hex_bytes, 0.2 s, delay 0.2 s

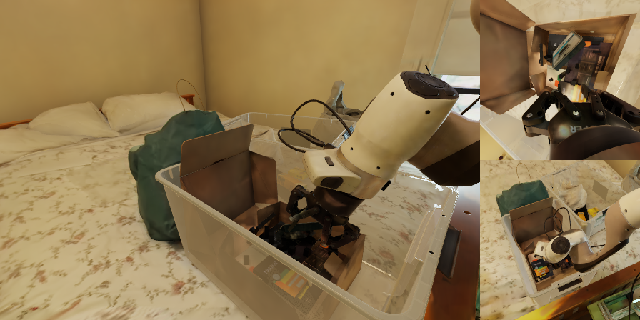R 133 356 381, -30 92 24, 73 38 -57, 55. Camera 441, 0 42 91, 100 1 0

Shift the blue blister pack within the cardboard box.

8597D880A8358A89A2679
